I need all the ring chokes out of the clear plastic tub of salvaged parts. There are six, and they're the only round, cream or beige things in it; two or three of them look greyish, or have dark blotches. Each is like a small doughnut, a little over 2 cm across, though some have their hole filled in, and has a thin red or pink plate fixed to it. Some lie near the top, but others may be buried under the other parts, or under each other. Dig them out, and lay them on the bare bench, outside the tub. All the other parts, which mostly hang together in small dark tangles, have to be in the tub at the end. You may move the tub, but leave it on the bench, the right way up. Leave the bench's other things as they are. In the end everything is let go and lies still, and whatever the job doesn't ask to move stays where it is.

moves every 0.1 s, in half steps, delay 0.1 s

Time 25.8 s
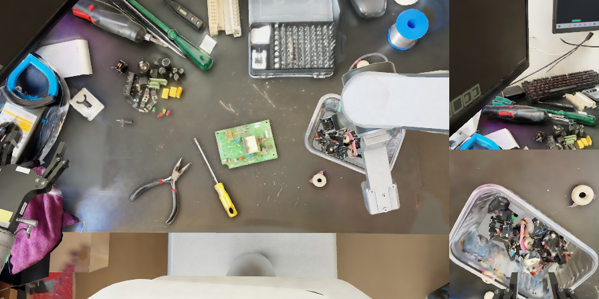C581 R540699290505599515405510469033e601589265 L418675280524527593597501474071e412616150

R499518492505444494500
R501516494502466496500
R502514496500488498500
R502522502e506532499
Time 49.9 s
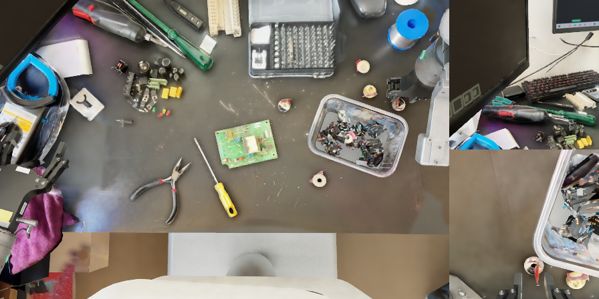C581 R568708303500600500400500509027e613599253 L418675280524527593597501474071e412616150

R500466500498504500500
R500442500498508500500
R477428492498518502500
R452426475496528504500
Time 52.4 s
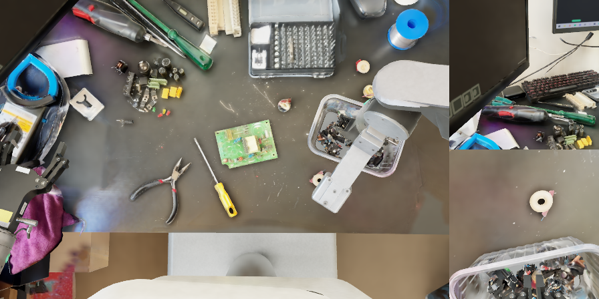C581 R544708283500600500418500558004e608599259 L418675280524527593597501474071e412616150

R496504502500502500507
R493500505498500496512
R493500507497500494508
R493500509497500494512
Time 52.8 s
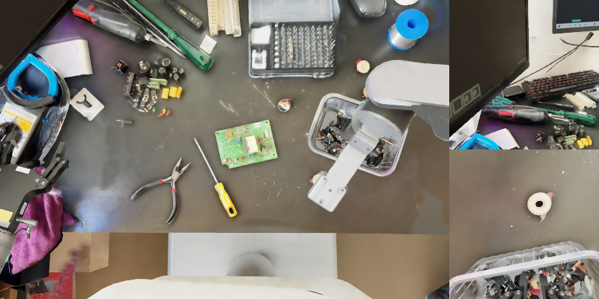C581 R543708284502600499419502558017e607599261 L418675280524527593597501474071e412616150

R493500507496500496508
R493500507498500498510
R495500506500500498506
R498502504
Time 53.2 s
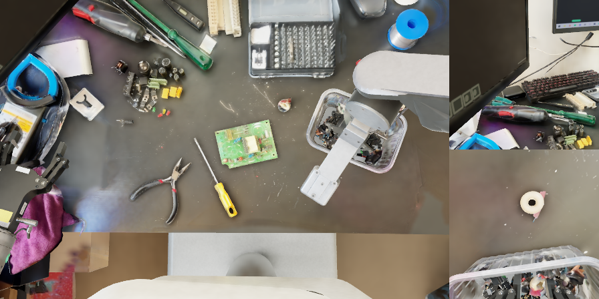C581 R542708285504600497419505558028e604599264 L418675280524527593597501474071e412616150

R500504502e493492507
R502506500500500502500e498492502
R504508500502500502500
R504506498
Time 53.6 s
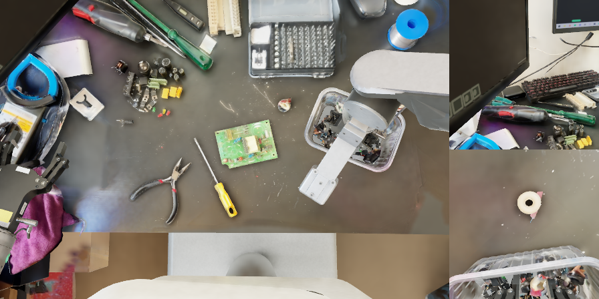C581 R542708285503600498418504558028e603598265 L418675280524527593597501474071e412616150

R504506498
R504504498
R504504498
R504504498
R504504498
R504504498
R504504498
R504504498
R504504498
R504504498
R504504498
R504504498
R506468505498500504500
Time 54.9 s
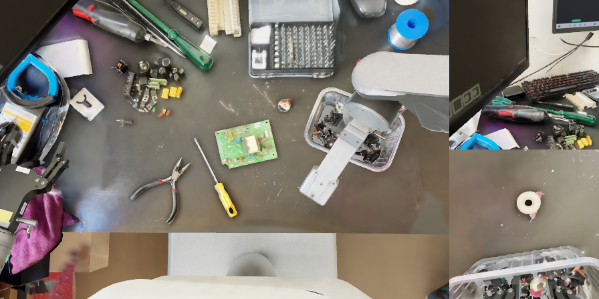C581 R542709285503600498418503558028e604597263 L418675280524527593597501474071e412616150

R505432509493500507500
R503418528490502515500
R506424543488502519500
R511458535495504512500
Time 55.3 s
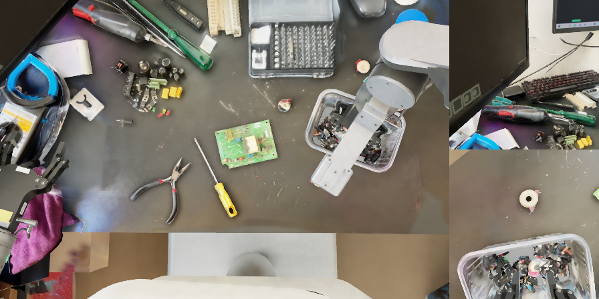C581 R542695287493599488418501557029e608594260 L418675280524527593597501474071e412616150

R506486521
hold
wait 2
R500500500500478500500
R498500500502454498500
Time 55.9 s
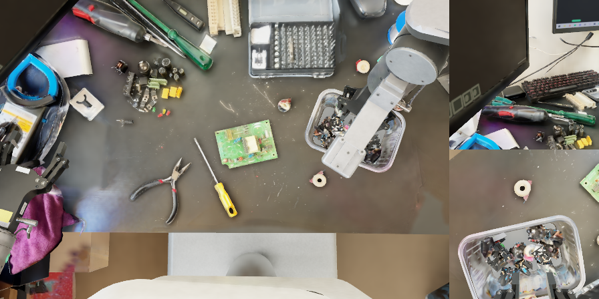C581 R543693289492599489415499553029e609593259 L418675280524527593597501474071e412616150

R496500498502448498500
R494500497502448498500
R496500498502448498500
R496500498502448498500
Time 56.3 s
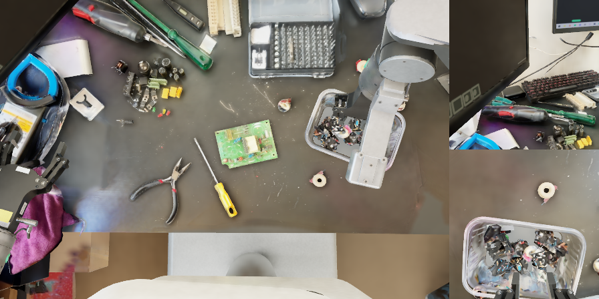C581 R542693289497599488401499516029e605591262 L418675280524527593597501474071e412616150

R496502500502448498500e478480518
R494502497502448500500e478482518
R500498500502470498500
R500500498500494498500
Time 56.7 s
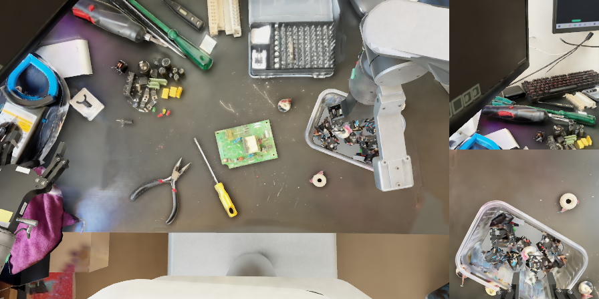C581 R541693289501599490401500484029e602589264 L418675280524527593597501474071e412616150

hold
hold
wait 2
R497510512510522505495
R495520526519544510495
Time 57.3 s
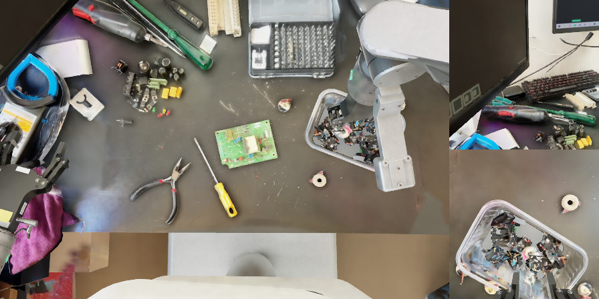C581 R541694290500600493400499490028e603590264 L418675280524527593597501474071e412616150

R496528524521550512500
R496530522521550512500
R497532512517540510500
R496534504513530507500
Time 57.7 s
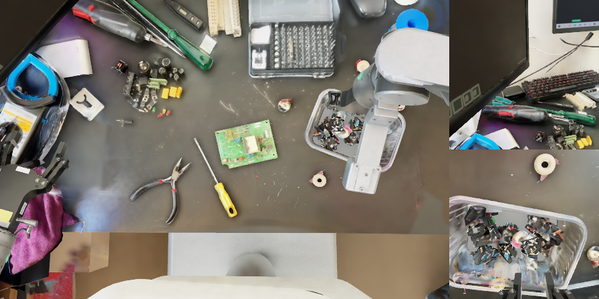C581 R540699296493599511404490524025e607594260 L418675280524527593597501474071e412616150

R496538498506514505500
R496538496e498530504
R500532502e495526506
R498528500
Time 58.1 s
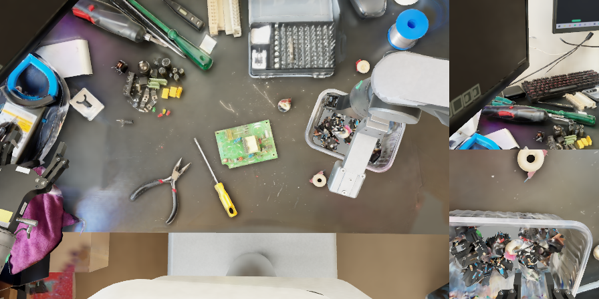C581 R539706297492599514405488530025e608599260 L418675280524527593597501474071e412616150

R500516500
R502508500
R502506500
R504506500
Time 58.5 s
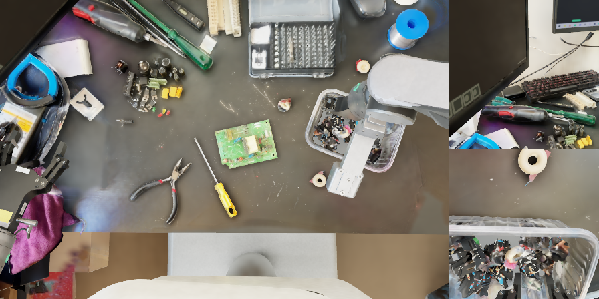C581 R539708297492599514405488530025e607600260 L418675280524527593597501474071e412616150

R502508500500500500504
R502508500
R502506500500500500488
R502502500500500500488
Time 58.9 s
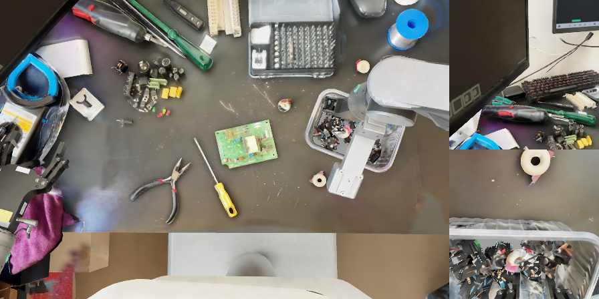C581 R540710296492599514405488530023e607601260 L418675280524527593597501474071e412616150

R500502500500500500488
R500502500500500500490
R500502502500500500494
R500500502500500500494
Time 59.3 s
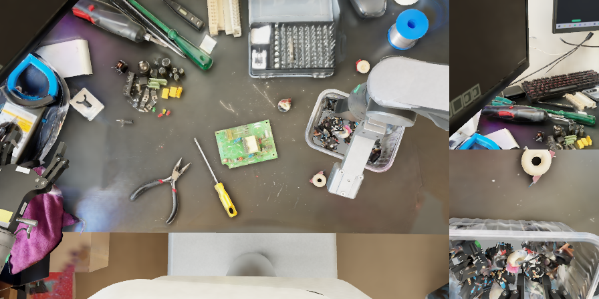C581 R540710296492599514405488530019e607601260 L418675280524527593597501474071e412616150

R500494500500500500494
R500486500500500500504
R500464496
R499446494
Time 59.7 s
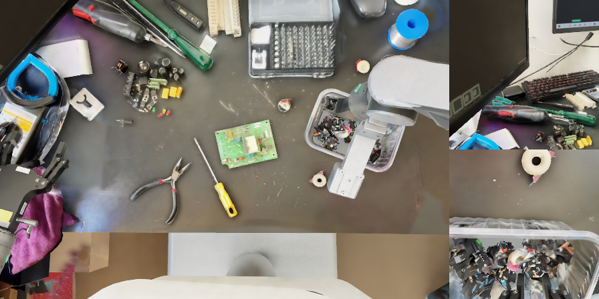C581 R540707296492599513405488530019e608600260 L418675280524527593597501474071e412616150

R498460498
R498484502
hold
hold
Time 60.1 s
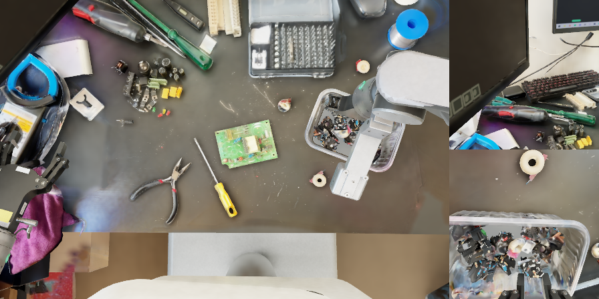C581 R540702295492599514405488530019e611597256 L418675280524527593597501474071e412616150

hold
R523494490
R548490479
R563496474
R561500474
R546508481
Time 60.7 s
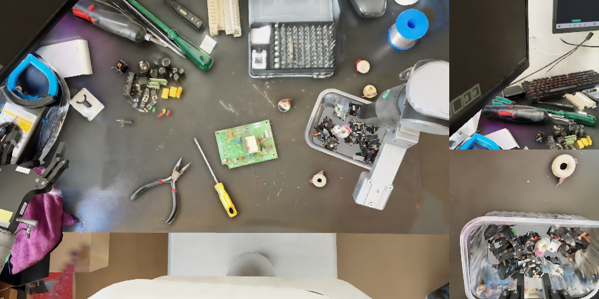C581 R551702291492599514405488529018e616597249 L418675280524527593597501474071e412616150

R529514489
R515510493500502500514
R506504497498502500510e505512490
R502498500500500500506e505510492
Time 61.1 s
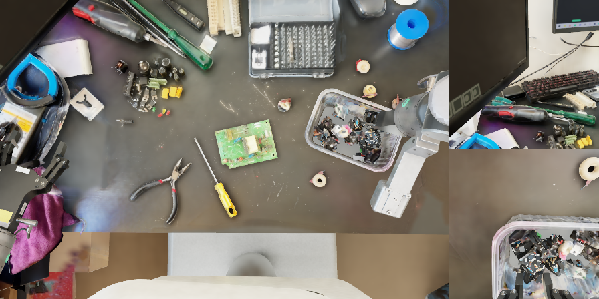C581 R554703289492599514405488530028e619597243 L418675280524527593597501474071e412616150

R500496500
R500484498
R500470500
R492458503496518502500
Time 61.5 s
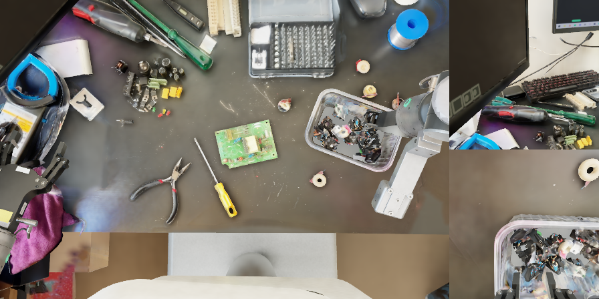C581 R555700289492599513405488530028e619598243 L418675280524527593597501474071e412616150

R486454503490536503500
R469466507488544503500
R459480506488550501500
R461492504486552501500
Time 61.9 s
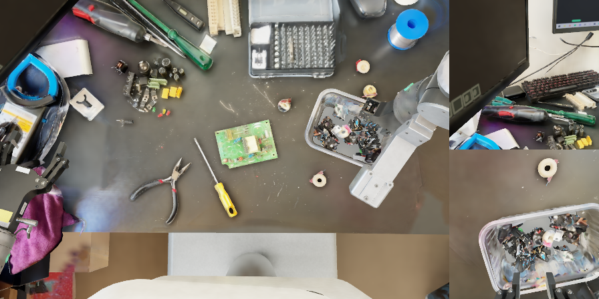C581 R549693289493600506421491561028e618597246 L418675280524527593597501474071e412616150

R464498500484550502500
R472500503484552502500
R476500504484552500500
R486500503492530499500
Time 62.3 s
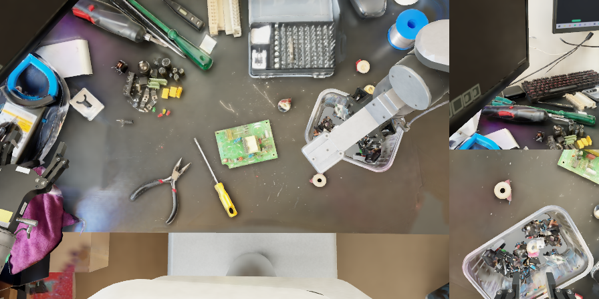C581 R543693288493600496451500587028e614598252 L418675280524527593597501474071e412616150

R494502503500506500500
hold
hold
hold
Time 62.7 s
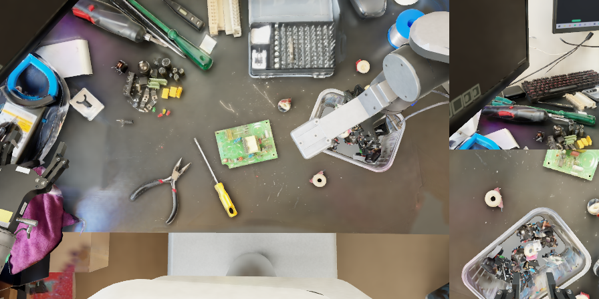C581 R543693289493600496454500589028e612599255 L418675280524527593597501474071e412616150

R496514504492518497500
R493530507484538494500
R495540510482544494500
R495544506482544494500
R498542502486536495500
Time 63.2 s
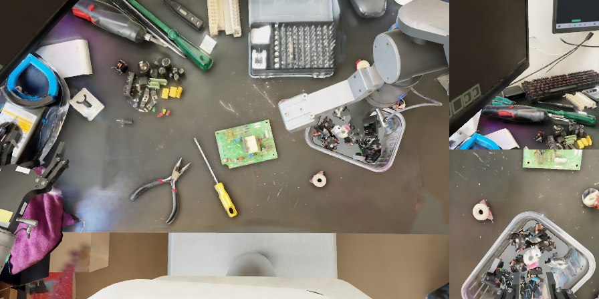C581 R542700290494599486483512598028e609603259 L418675280524527593597501474071e412616150

R498540498490526495500
R499536494494514497500
R497536492
R499528494
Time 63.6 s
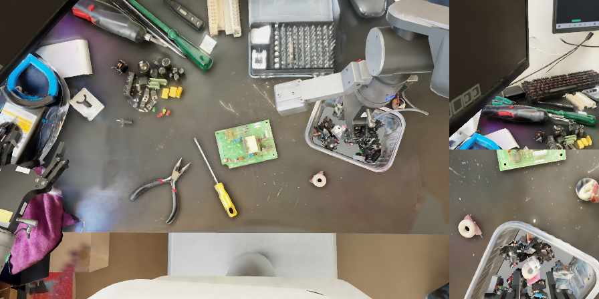C581 R541707289494598483495517598028e606607261 L418675280524527593597501474071e412616150

R499522494
R500514498
R500510498
R500506500500500500494
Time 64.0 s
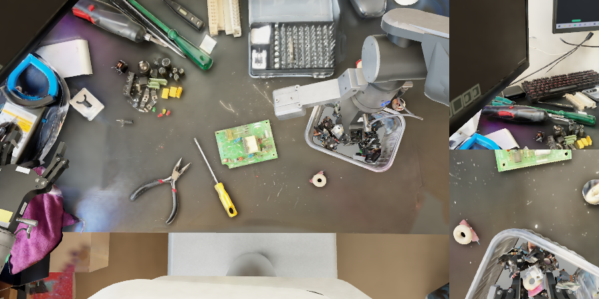C581 R541710288494598483495517598028e606609261 L418675280524527593597501474071e412616150

R500504500500500500494
R500502500500500500487
R502502500500500500487
R502500500500500500489
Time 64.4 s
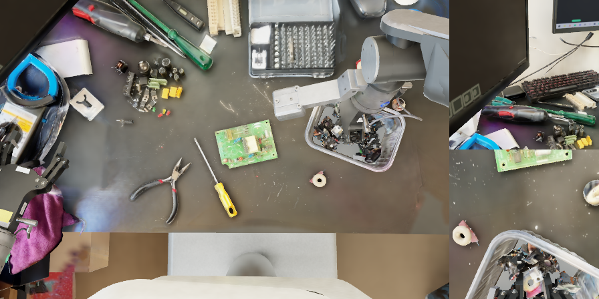C581 R541710288493598483494517598020e606610261 L418675280524527593597501474071e412616150

R502500500500500498494
R502500500500500498494
R500500500500500500494
R500500500500500500504
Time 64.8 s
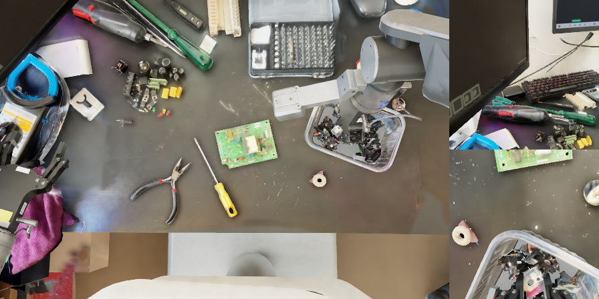C581 R541711288494598483494517598020e606609261 L418675280524527593597501474071e412616150

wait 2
R502492502
R502482504
R501466508
R501452508
R505436513504492500500
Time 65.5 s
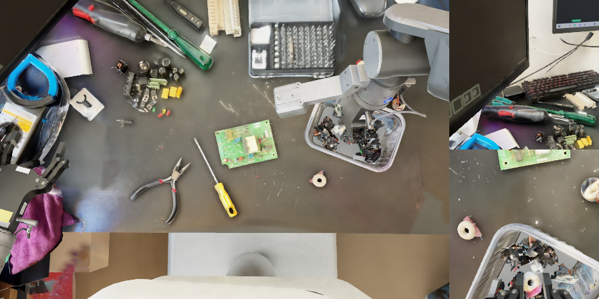C581 R542705289494598482495518598020e607606260 L418675280524527593597501474071e412616150

R506426517508486499500
R521436510516472500500
R536448502520460498500
R539464492520460498500
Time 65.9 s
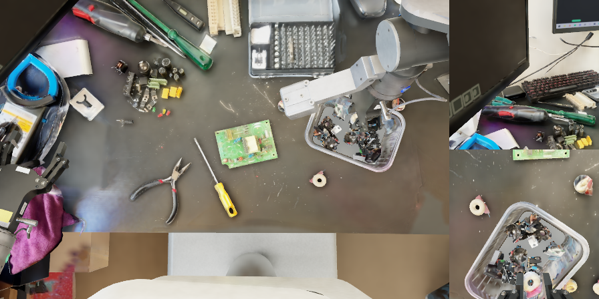C581 R546693291498600491475508597020e610599257 L418675280524527593597501474071e412616150

R533474493522460498500
R519486492512476499500e517478474
R505494494e503484494
R500496502
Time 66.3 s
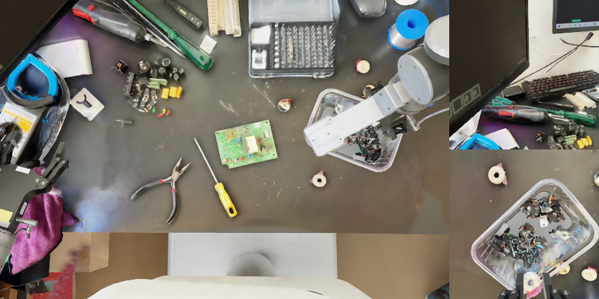C581 R551690290500600500459500591020e615595251 L418675280524527593597501474071e412616150

hold
hold
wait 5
R532502499
R567504497
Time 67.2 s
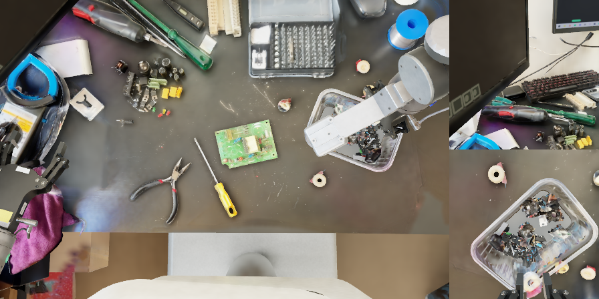C581 R552690290500600501457499590020e616594247 L418675280524527593597501474071e412616150

R597510492
R609516491
R591544493
R565568496498506500500
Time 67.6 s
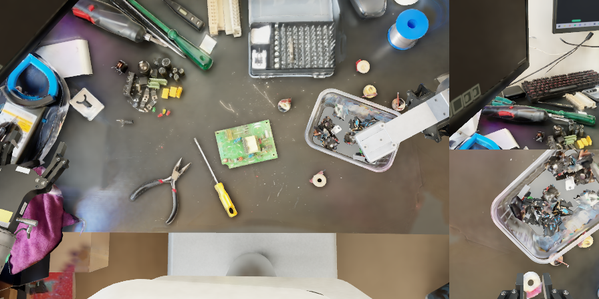C581 R571694289499600502457498590020e622596237 L418675280524527593597501474071e412616150

R533574491
R517570492
R505554494
R505540494
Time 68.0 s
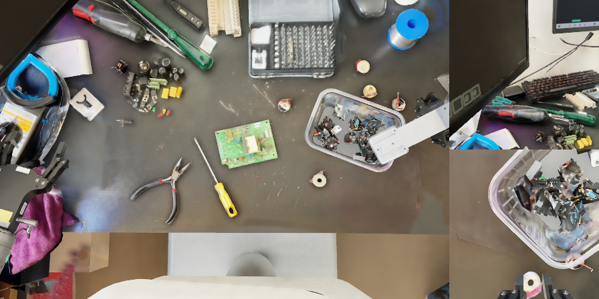C581 R575707289499600501459499591020e622598237 L418675280524527593597501474071e412616150

R502520496498500498514
R505508494498500498512
R504500498500500500508
R504496498
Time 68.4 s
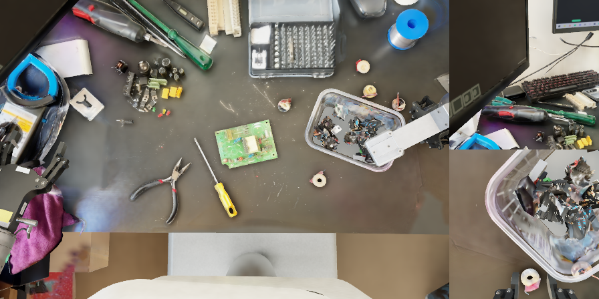C581 R575709289500600500458500591031e621599239 L418675280524527593597501474071e412616150

R502472498
R502450498
R500438504502500500535
R501438506502500500535
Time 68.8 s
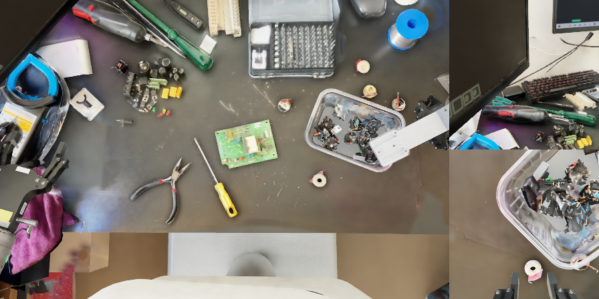C581 R575701288500600499458501591043e622597235 L418675280524527593597501474071e412616150

R501448506502500500527
R500458504502502500510
R500478502
R502492502
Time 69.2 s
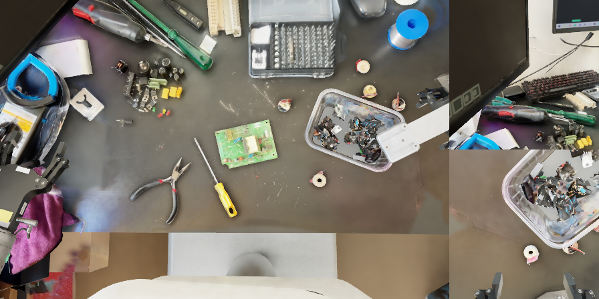C581 R575693288500600500458500591070e624596232 L418675280524527593597501474071e412616150

hold
hold
hold
hold
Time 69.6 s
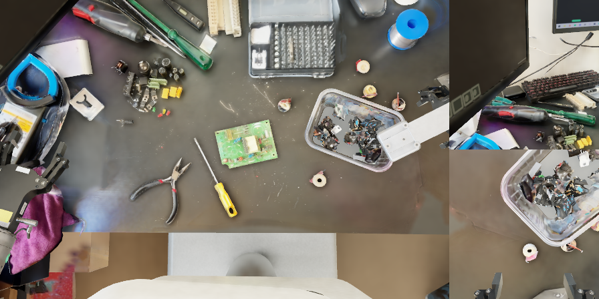C581 R575693288500600500459500591070e624596232 L418675280524527593597501474071e412616150

hold
hold
hold
hold
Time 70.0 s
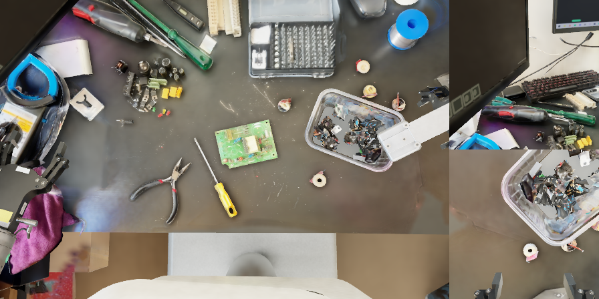C581 R575693288500600500459500591070e624596232 L418675280524527593597501474071e412616150

hold
hold
hold
hold
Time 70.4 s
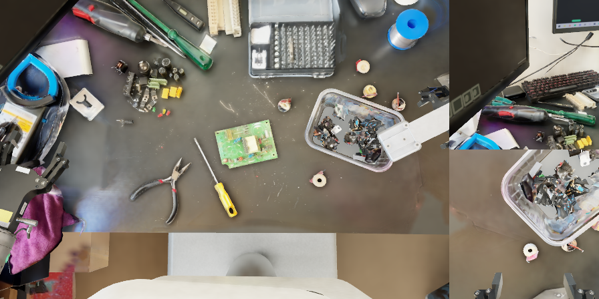C581 R575693288500600500459500591070e624596232 L418675280524527593597501474071e412616150

done
